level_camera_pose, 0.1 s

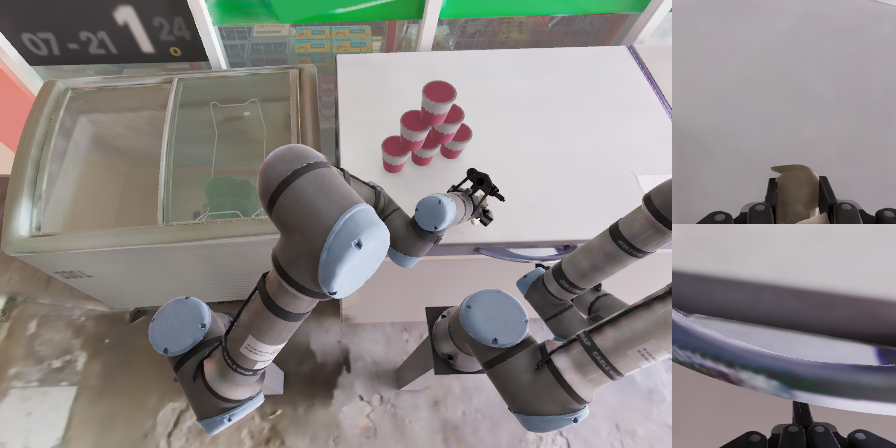R 564 1005 401, -18 66 73, 97 0 25, 1. L 374 870 534, 60 65 47, 61 0 -79, 30. Camera 938, -2 88 48, 100 2 0
R641751350482566573597500525001 L594717384560565547561500421030

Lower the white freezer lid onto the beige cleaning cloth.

R641752351481565574597500525000 L593715383560565547561500421000
